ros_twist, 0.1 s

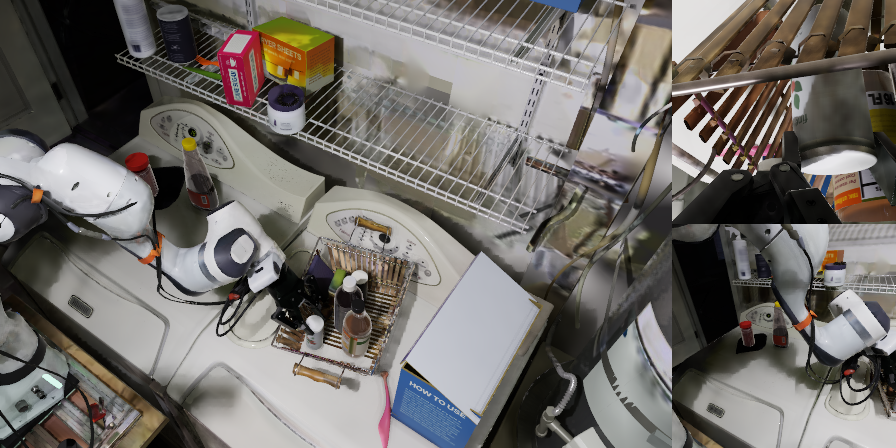R 429 -508 106, 0 -67 -74, 100 1 -2, 43. Camera -51 -902 1210, 52 36 -77, 57 -82 0

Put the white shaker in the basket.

twist: {linear: {x: -0.002, y: 0.000, z: 0.005}, angular: {x: 0.00, y: 0.00, z: 0.00}}
gripper: {position: 0.003}
